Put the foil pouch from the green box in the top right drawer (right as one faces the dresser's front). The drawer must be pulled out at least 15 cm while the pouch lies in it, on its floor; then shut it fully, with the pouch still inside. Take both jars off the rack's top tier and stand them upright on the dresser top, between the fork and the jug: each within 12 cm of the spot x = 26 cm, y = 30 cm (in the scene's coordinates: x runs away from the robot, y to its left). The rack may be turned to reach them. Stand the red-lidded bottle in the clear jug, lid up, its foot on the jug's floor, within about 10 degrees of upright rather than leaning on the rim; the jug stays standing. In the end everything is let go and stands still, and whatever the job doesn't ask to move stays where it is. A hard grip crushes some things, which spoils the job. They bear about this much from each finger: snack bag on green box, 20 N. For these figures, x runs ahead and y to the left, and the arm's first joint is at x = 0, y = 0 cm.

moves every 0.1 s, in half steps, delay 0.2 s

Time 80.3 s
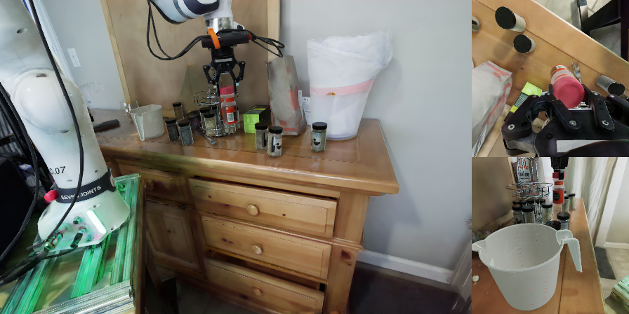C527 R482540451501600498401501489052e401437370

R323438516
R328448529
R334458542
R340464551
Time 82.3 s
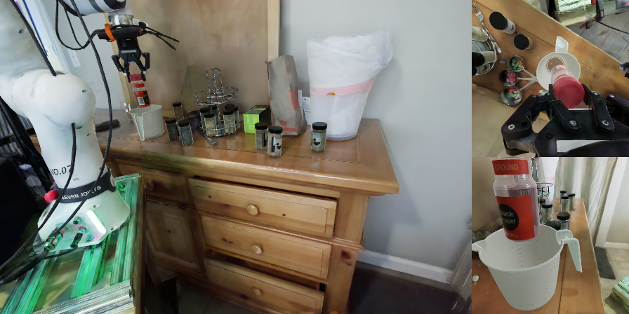C527 R396530490499600499401499489051e389438372

R502484504
R500488500
R501494496
R502498497
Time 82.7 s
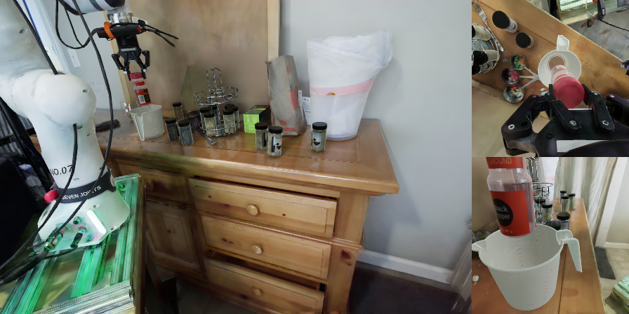C527 R396527491501600499401501490051e389438372

hold
hold
hold
hold
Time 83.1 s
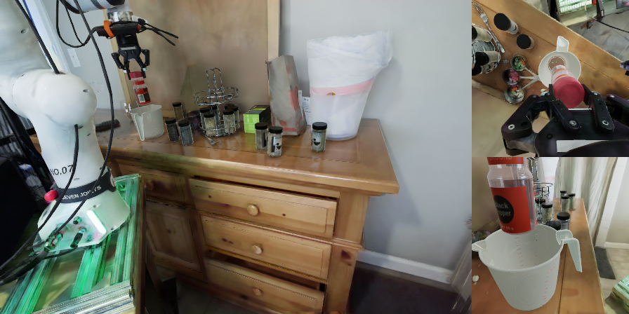C527 R397527491501600498401501490051e390438373

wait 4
R499510497
R499522497
R499548497
R498572496
R498602499
R500622500
R499630502
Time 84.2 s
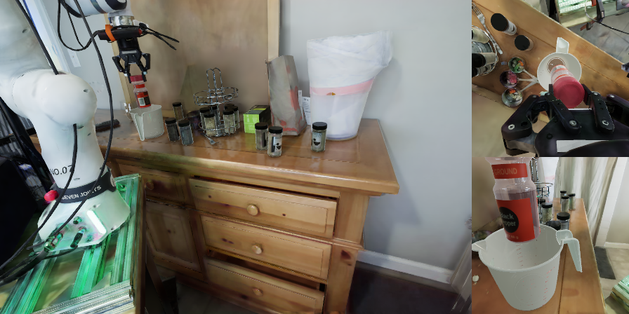C527 R396534490500600496401500489051e391438375

R500632500
R499614502
R501598503
R501574503506502499490
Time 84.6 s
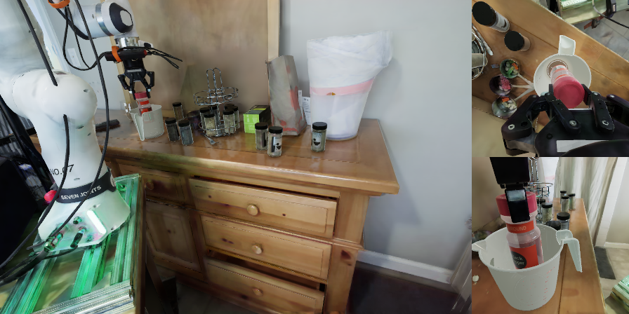C527 R396551490500600496401500489051e394438380

R501556503506502499490
R502534501506502499490
R502520501507502497490
R502510501507500497490
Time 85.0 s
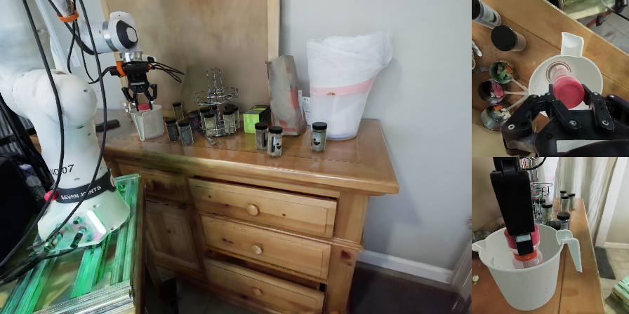C527 R396560490500600495401500489051e397439385

R503506499507500497490
R503506499507502497490
R504506498506502499490
R505506496
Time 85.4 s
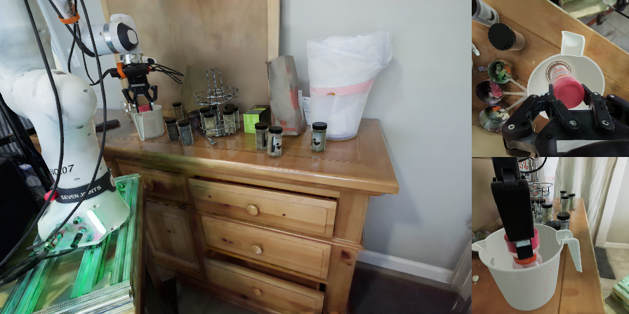C527 R396561490500600496401500489051e398439386

R506504494
R506502494
R503502495
R503502495
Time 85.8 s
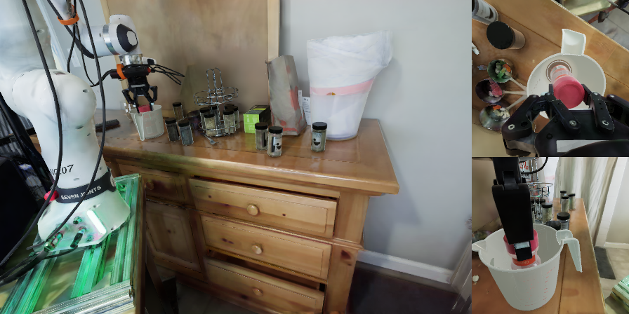C527 R396562491501600498401500489051e397439385

R501502496
R499502497
R499502497
R498502496
